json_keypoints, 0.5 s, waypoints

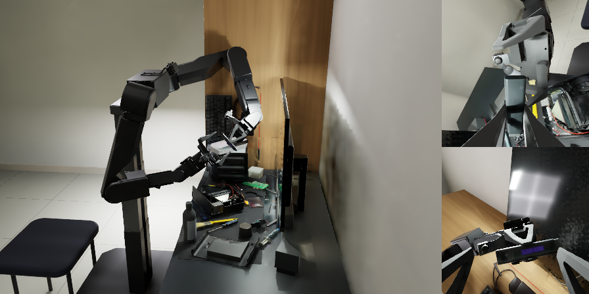R 309 -70 301, 78 30 55, 61 -13 -79, 99. L 344 -44 301, -57 -71 -41, -36 67 -65, 19. Camera 477 -1704 884, -10 93 -34, 99 10 0
{"right": {"points": [215.6, -106.1, 234.3, 272.8, -62.6, 347.4, 345.1, -77.7, 253.7]}, "left": {"points": [413.3, 40.9, 350.1, 337.3, -31.1, 288.2, 351.6, -57.5, 314.0]}}

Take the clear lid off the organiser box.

{"right": {"points": [195.7, -89.0, 265.6, 247.7, 13.4, 334.9, 295.4, -8.0, 226.9]}, "left": {"points": [409.7, 61.4, 386.5, 359.1, -2.5, 297.3, 370.5, -24.3, 310.9]}}
